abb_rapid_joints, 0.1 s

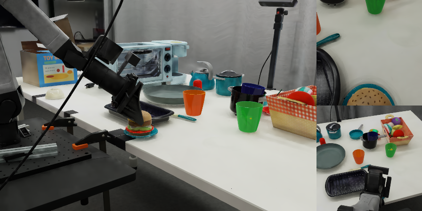R joints -26 79 31 12 3 2, 313 -158 52, 71 -39 -59, -48 -87 0, 73. Camera -220 -892 328, 62 74 -26, 77 -64 0
MoveAbsJ [-25.6,79.1,31.4,11.5,2.9,1.8], vmax, fine, tool0;
g_MoveTo 72.9;

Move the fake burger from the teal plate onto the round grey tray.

MoveAbsJ [-25.7,79.1,32.1,11.4,2.6,1.5], vmax, fine, tool0;
